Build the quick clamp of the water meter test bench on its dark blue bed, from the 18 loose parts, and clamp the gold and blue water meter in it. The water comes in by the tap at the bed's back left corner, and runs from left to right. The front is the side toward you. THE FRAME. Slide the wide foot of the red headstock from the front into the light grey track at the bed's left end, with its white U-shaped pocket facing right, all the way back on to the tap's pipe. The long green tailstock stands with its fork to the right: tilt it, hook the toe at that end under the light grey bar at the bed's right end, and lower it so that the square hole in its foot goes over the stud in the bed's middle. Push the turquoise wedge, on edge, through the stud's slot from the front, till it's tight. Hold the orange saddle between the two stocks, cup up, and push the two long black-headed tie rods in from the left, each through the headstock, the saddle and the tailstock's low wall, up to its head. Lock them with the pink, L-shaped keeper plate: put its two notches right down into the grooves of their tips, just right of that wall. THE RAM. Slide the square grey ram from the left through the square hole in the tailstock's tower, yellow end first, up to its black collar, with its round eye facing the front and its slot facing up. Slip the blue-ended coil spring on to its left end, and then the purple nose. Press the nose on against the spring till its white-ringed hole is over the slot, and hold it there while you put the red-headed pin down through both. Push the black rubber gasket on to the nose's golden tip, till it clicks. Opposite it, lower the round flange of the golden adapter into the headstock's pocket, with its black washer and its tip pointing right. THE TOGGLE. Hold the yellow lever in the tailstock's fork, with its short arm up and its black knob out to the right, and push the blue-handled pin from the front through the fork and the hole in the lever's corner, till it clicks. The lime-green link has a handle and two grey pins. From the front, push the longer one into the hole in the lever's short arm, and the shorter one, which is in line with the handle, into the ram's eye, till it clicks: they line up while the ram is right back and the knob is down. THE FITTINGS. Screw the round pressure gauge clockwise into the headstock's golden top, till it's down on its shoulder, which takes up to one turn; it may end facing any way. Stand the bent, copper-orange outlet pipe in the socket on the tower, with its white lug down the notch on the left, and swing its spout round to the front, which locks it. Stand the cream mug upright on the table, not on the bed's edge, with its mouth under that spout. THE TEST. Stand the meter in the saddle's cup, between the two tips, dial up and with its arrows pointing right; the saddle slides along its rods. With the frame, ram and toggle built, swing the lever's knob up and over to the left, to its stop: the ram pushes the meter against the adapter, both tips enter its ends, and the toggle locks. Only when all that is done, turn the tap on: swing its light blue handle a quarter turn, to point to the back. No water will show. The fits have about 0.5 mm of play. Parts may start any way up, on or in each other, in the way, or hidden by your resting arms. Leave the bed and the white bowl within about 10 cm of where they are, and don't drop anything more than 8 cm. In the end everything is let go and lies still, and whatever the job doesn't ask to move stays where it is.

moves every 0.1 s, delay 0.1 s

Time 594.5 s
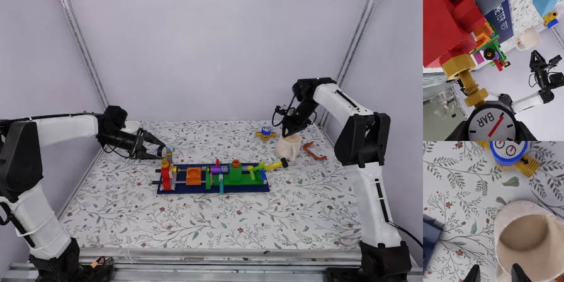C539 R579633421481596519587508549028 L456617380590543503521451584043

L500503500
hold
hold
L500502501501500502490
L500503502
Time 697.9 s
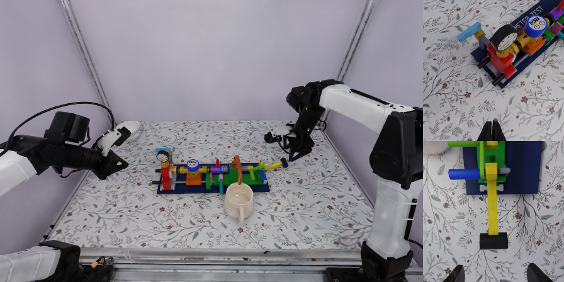C539 R568625382482598502498498600057 L432613360543574551576501435000

R500503499
R500503499
R500503499
R499502499
R500502499
R499502499
R499502499
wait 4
R498508502500500501500
R497515505502500501500
R496522506
R495524507503500500500
R495523506502500500500
R496524504501500500500
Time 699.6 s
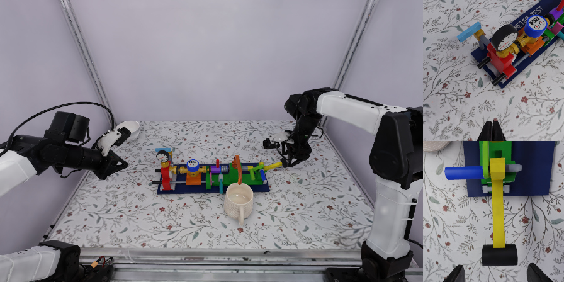C539 R567632381482598499498500600057 L432613360543574551576501435000

R497517504501500500473
R498509505501500500473
R498501507503500500482
R498499504
R498499504
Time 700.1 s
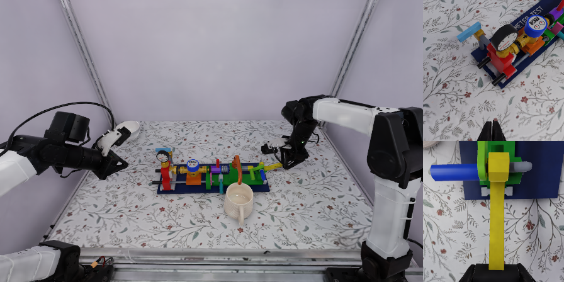C539 R567637381483599498499501600034 L432613360543574551576501435000

R498499504
R496495503501500504507
R494492502501500507500
R493488502501500509500
R491485502501500512500
R488482502501499514500
R485479502501499515500
R484476501502498516500
R483474502503498516500
R483472502503498516500
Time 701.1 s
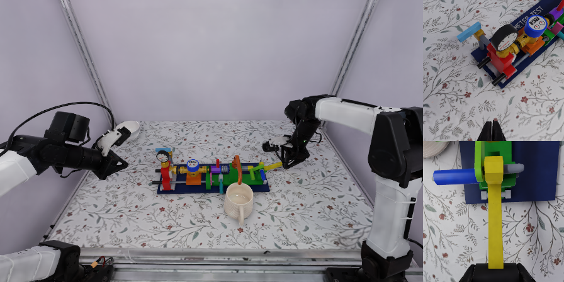C539 R567636381476597497501503600034 L432613360543574551576501435000

R482471502504497516500
R483471502504497515500
R483472501504498514500
R483472501504498513500
R484472501504498512500
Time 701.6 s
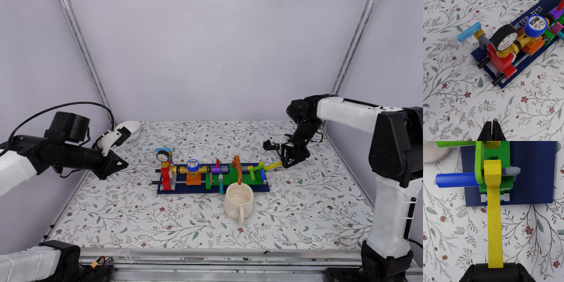C539 R566636382473596497501503600034 L432613360543574551576501435000

R484472501504498512500
R484472501504498512500
R484474501503498512500
R485477500503499511500
R487481500503499510500
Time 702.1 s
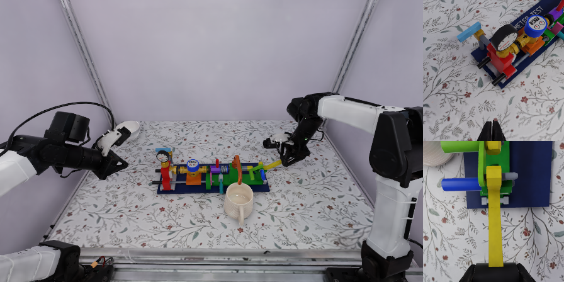C539 R565633382469595498499502600034 L432613360543574551576501435000

R493491500502500506500
hold
R503504501
R503505500
R503505499
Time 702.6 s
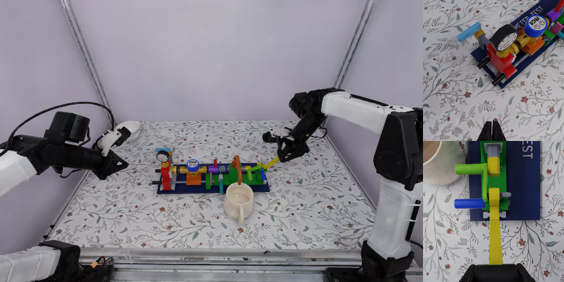C539 R561628382461592500498500600034 L432613360543574551576501435000

R503505499
R504505500
R503505499
R503505499
R503505499
R503504499
R503504499
R503504499
R503504499
R503503499
R502503499
R494496500499500505500
R486489500499500511500
R481486501499500515500
R477483500499500518500
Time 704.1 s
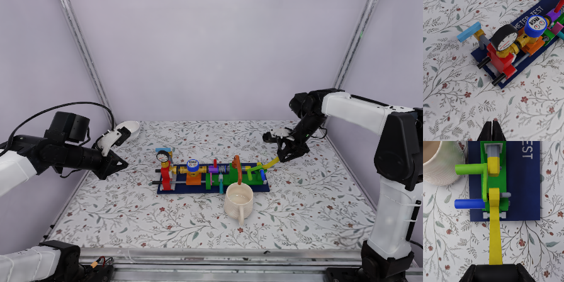C539 R561628382460592500499500600034 L432613360543574551576501435000

R471481501500499521500
R467478501500499523500
R463476502501498524500
R459474502502498525500
R461476502502497524500
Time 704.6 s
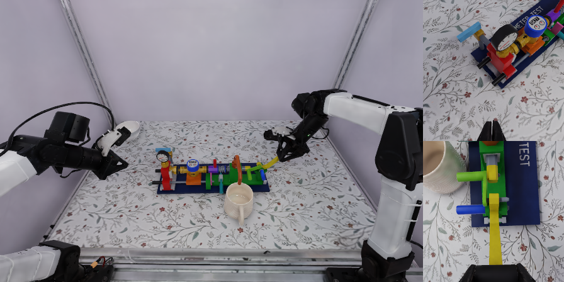C539 R560627382453588499501501600034 L432613360543574551576501435000

R462478502502497523500
R462480502502497522500
R463482502502497521500
R466484502502497519500
R465486501501497519500
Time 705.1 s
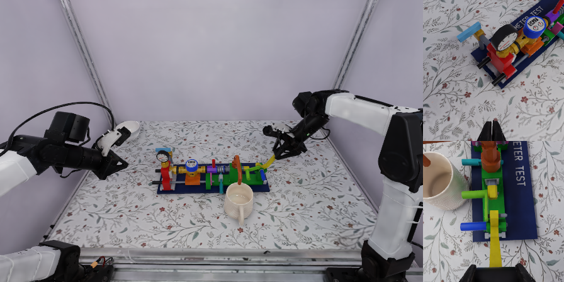C539 R555624382444583500502501600034 L432613360543574551576501435000

R466488500501496518500
R466490499500496518500
R469491499500496516500
R472493499500496513500
R476494499500496511500
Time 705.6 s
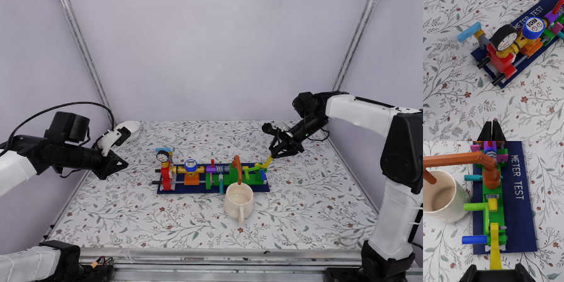C539 R552622381436577501502500600034 L432613360543574551576501435000

R477495500500496510500
R478495500500496509500
R479495499500496509500
R480496499500496509500
R486498499499497507500
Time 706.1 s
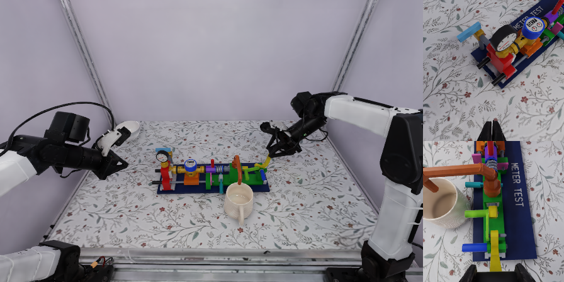C539 R548621381433574501500499600034 L432613360543574551576501435000

R495501500498499504500
R499502501498500502500
R501502500
R503502500
R504502500
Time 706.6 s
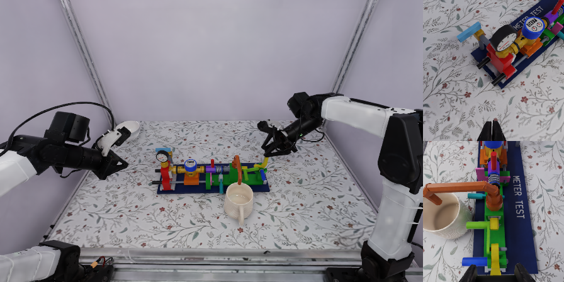C539 R545620381429570499498499600034 L432613360543574551576501435000

R504502500
R504503500
R505502500
R504502500
R504502500
R494500501499501504500
R484497502500501511500
R479498501499501515500
R475498501500500516500
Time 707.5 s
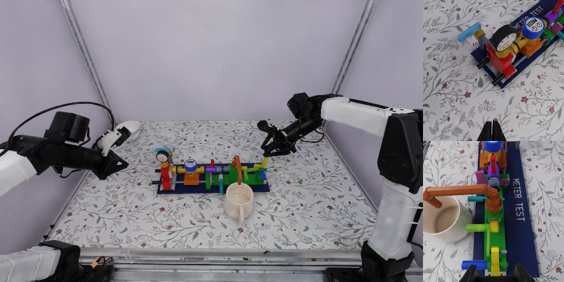C539 R544620382426567499499500600034 L432613360543574551576501435000

R476499501501500515500
R476500500501499514500
R477501500502499512500
R480502501503500510500
R483503501503500508500
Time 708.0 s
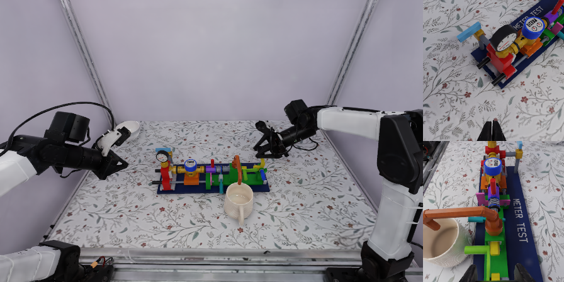C539 R537621382415553498499502600034 L432613360543574551576501435000

R485503501502500505500
R488504500502501503500
R489505500
R489506499502500501500
R492505499
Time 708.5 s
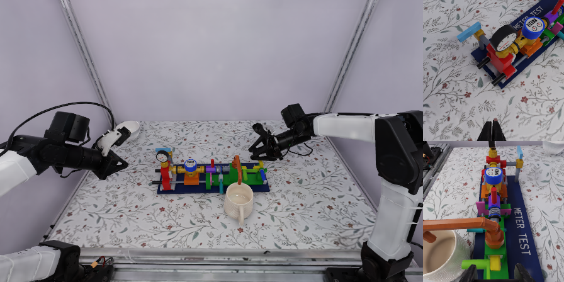C539 R533623381412547498499501600034 L432613360543574551576501435000

R494504499
R496503499
R496502500
R497502500
R497502500
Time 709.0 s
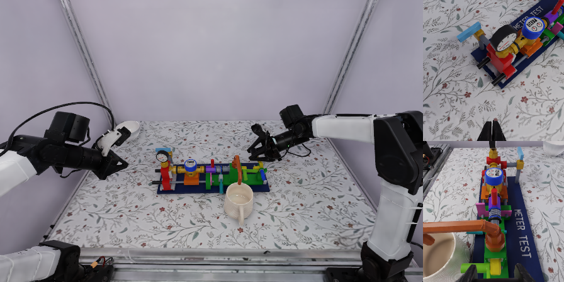C539 R532623381412547498498500600034 L432613360543574551576501435000

R497502500
R498502500
R499502500
hold
hold
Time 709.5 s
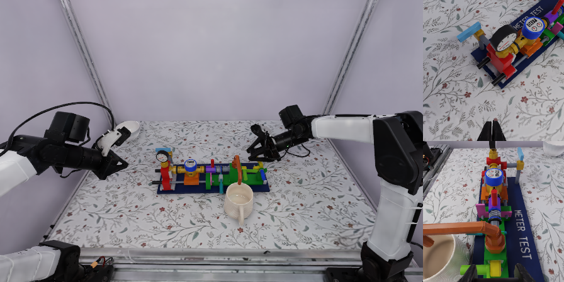C539 R532624381411546498498500600034 L432613360543574551576501435000

hold
R501500501500500500500 L503506512502501498500
R503499502 L506513523505502496500
R503498501499500500521 L506513522505502496500
R502498501499500500521 L505509516504502496500
R503499502499500500515 L502497510505501497500
